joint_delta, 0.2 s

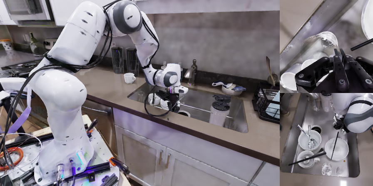R joints 14 40 -14 -111 -5 146 29, 591 -29 -82, -8 -20 -98, 34 91 -22, 7. Camera -12 -485 486, 51 71 -47, 81 -59 -1

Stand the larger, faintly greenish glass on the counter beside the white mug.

R501497499495499502501494
